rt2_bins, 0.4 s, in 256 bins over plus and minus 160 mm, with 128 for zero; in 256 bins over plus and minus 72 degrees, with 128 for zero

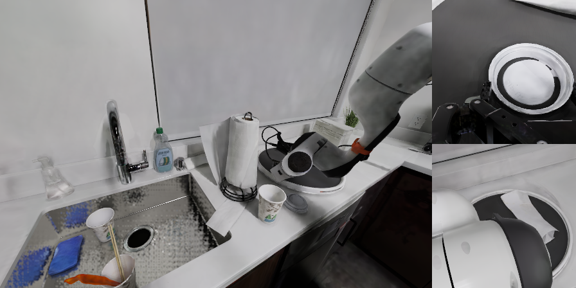R 630 -74 31, 57 -60 -56, -73 -69 0, 88. Camera 143 555 473, 83 -36 -42, -38 -92 5

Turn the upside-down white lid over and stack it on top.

0 128 128 128 128 128 128 52
